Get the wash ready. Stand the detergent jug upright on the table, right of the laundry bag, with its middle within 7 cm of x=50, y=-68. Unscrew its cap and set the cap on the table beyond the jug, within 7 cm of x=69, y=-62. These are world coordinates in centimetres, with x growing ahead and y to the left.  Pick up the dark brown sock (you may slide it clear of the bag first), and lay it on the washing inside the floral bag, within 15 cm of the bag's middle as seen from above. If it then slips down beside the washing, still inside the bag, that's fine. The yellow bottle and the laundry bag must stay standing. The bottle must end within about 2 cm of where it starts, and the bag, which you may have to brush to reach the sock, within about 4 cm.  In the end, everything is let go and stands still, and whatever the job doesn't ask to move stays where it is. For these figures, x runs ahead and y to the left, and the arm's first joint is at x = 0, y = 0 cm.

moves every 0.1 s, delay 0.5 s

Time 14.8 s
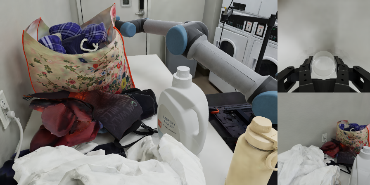C530 R466635560500600500436500577040

R501505500
R501506500
R501506500
R501505500
R501504500
R501504500
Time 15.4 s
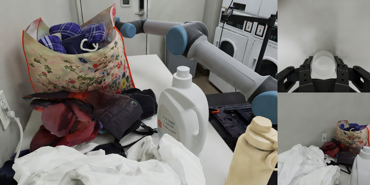C530 R466636560500600500436500577040

R501502500
R501503500
R501502500
hold
hold
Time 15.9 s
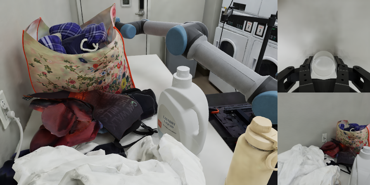C530 R466637560500600500436500577040

hold
R500501500500501500535
R500501500500501500535
R500501500500501500535
R500501500500500500529
R500501500500500500517
R500501500500500500505
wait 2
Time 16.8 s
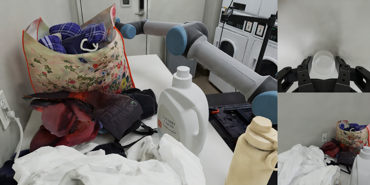C530 R466638560500600500437500578058

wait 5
R500494500
R501488500
R500482500
R500479501
R499476502
R500477501
R499478501
